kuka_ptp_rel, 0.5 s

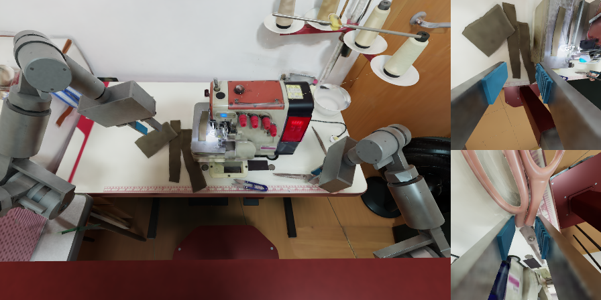R joints 119 -84 66 89 26 -103 -36, 334 -300 36, 10 20 -98, -90 44 0, 26. L joints -126 -86 124 -107 -36 114 -54, 415 209 210, 14 -30 -94, 1 -95 30, 38. Torso joints 194. Base. Head 0 60. Camera 61 -1 709, 49 0 -87, -1 -100 0

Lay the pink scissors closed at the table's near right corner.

R: PTP_REL {A1 2.87, A2 5.04, A3 2.69, A4 -3.33, A5 5.46, A6 -0.41, A7 -9.18}
R: GRIP(0.0)
L: GRIP(37.4)
SET_base({forward 0.0, left 0.0, turn_left 0.05})
